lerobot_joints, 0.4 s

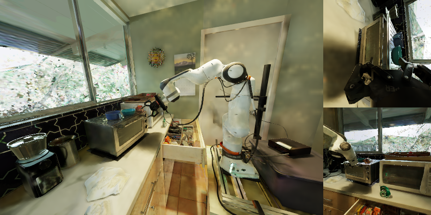R joints 2 -8 -3 -128 83 152 7, 650 42 272, 73 47 -50, 57 -1 82, 88. Camera 206 763 503, 36 -91 -22, -93 -36 -5
{"j1.pos": 2.2, "j2.pos": -8.3, "j3.pos": -2.7, "j4.pos": -128.2, "j5.pos": 83.2, "j6.pos": 152.2, "j7.pos": 7.2, "grip.pos": 100}

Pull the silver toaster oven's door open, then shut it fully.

{"j1.pos": 1.6, "j2.pos": -13.9, "j3.pos": -3.7, "j4.pos": -133.0, "j5.pos": 82.1, "j6.pos": 148.8, "j7.pos": 8.1, "grip.pos": 100}
